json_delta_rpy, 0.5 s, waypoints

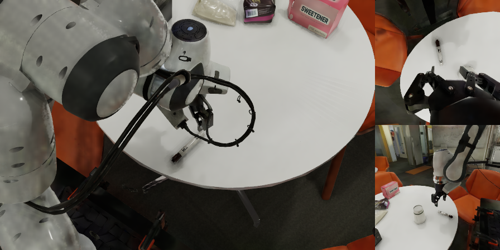R 458 -31 114, 3 0 -100, 35 94 1, 80. Camera -85 -378 1162, 42 28 -86, 56 -83 0

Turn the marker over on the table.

{"arm": {"position": {"x": -40.2, "y": -9.9, "z": -36.7}, "rotation": {"roll": -1.6, "pitch": -3.7, "yaw": 12.0}, "grip": 0.91}}
